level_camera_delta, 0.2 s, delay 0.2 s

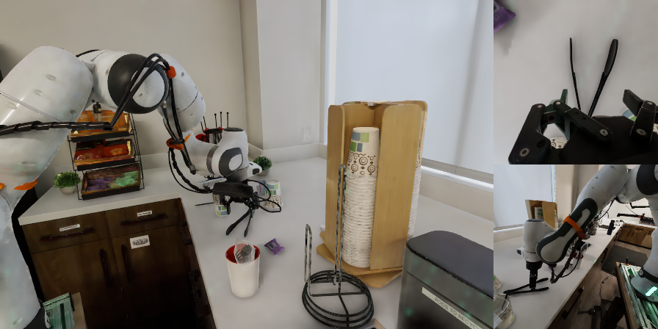R -50 464 940, 1 99 17, -96 -4 29, 89. Camera 519, -2 27 96, 100 6 0

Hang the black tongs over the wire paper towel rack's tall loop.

R503524504499502498500
